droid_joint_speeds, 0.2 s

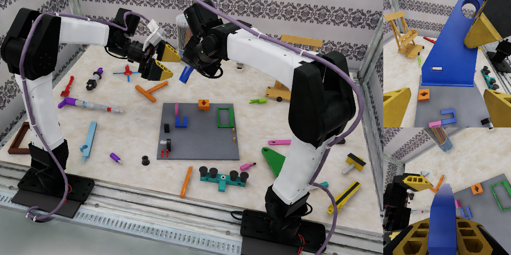R joints 47 87 80 -36 13 55, 319 -14 247, 64 36 -68, -5 -86 -50, 12. L joints -11 100 71 -21 70 42, 346 59 207, -1 -96 -29, -99 -3 12, 92. Camera -433 -181 755, 69 17 -70, 23 -97 -1

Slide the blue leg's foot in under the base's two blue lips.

[0.09, 0.28, 0.10, 0.08, 0.33, -0.49, 1.00, 0.12, -0.13, 0.04, -0.27, -0.24, -0.06, 0.00]
